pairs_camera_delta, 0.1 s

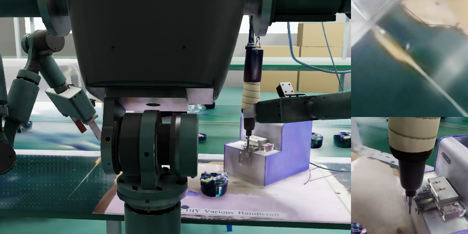R 196 -11 879, -42 4 91, 91 -7 42, 85. L -233 40 1109, 39 77 51, 64 17 -75, 86. Camera 366, 0 -98 -21

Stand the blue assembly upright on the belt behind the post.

R: position x=+3 y=+1 z=-7 rotation rx=-0.2 ry=-0.2 rz=-0.1 grip=+1 | L: position x=+43 y=+2 z=-29 rotation rx=-5.7 ry=+12.6 rz=+1.0
